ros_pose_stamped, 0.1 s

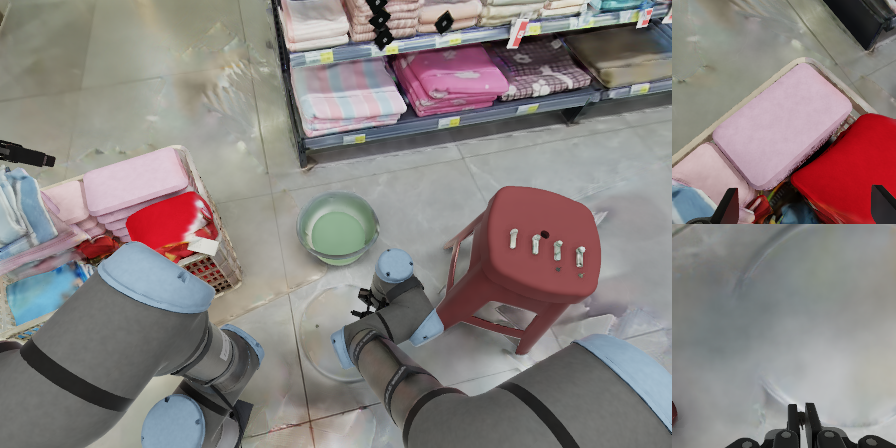R 405 -72 169, 0 0 -100, 2 100 0, 9. L 373 678 604, 48 0 -88, 0 -100 0, 87. Camera 87 -38 1171, 47 14 -87, 28 -96 0
right_pose: {position: {x: 0.4046, y: -0.0722, z: 0.1692}, orientation: {x: 0.012, y: 1.000, z: 0.000, w: 0.001}}
right_gripper: {position: 0.0087}
left_pose: {position: {x: 0.3730, y: 0.6777, z: 0.6039}, orientation: {x: 0.969, y: 0.002, z: 0.247, w: 0.002}}
left_gripper: {position: 0.0871}

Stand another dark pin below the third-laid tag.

right_pose: {position: {x: 0.3985, y: -0.1211, z: 0.2255}, orientation: {x: 0.013, y: 1.000, z: 0.001, w: 0.001}}
right_gripper: {position: 0.0004}
left_pose: {position: {x: 0.3731, y: 0.6779, z: 0.6038}, orientation: {x: 0.969, y: 0.002, z: 0.247, w: 0.002}}
